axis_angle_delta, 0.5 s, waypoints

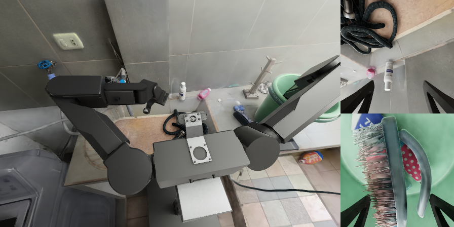R 371 -681 80, 0 -22 -98, 94 33 -7, 90. L 491 79 218, 34 -25 -91, 57 82 0, 74. Base. Camera -13 107 781, 58 -10 -81, -18 -98 0

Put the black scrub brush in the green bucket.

right position: 1.3 4.3 19.4; rotation: 0.32 0.19 0.93 31.0; gripper: 9.1
left position: 0.0 0.0 0.0; rotation: -0.27 0.92 0.28 0.1; gripper: 7.4
base: 0.0 0.0 0.0
